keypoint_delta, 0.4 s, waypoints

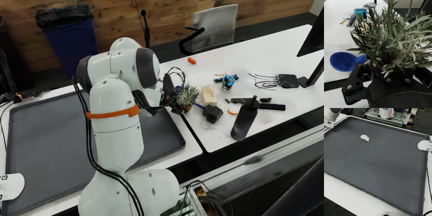R 118 845 780, 82 56 15, 18 0 -98, 81. Camera 880, -1 74 67, 100 1 0

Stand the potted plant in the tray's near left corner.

R367409447531498380467498459
